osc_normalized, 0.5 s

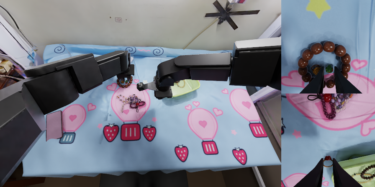R 497 -67 81, -1 0 -100, 100 5 -1, 17. L 638 106 18, 0 -1 -100, 0 -100 1, 19. Base. Camera 220 25 599, 49 0 -87, 0 -100 0

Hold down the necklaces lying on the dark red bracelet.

[0.296, -0.303, 0.039, 0.011, 0.020, 0.003, 0.80, -0.114, -0.083, 0.237, -0.013, 0.030, 0.054, 0.52, 0.000, 0.000, 0.000]
